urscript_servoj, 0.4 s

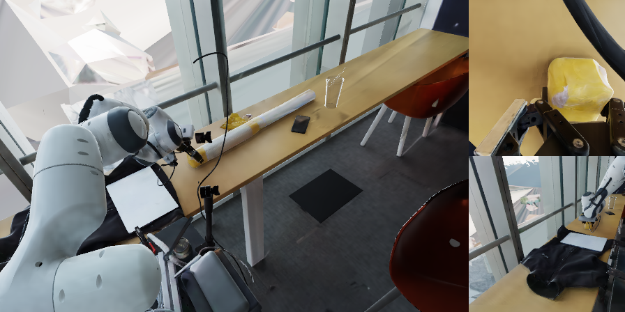R joints -19 68 -20 -74 -8 154 67, 624 -477 28, 3 -42 -91, 100 9 -1, 60. Camera -299 -121 863, 65 -39 -66, -57 -82 -7
servoj([-0.3270, 1.1895, -0.3543, -1.2873, -0.1311, 2.6927, 1.1610])
rq_move(81)

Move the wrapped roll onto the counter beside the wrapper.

servoj([-0.3248, 1.1869, -0.3537, -1.2936, -0.1281, 2.6995, 1.1515])
rq_move(1)
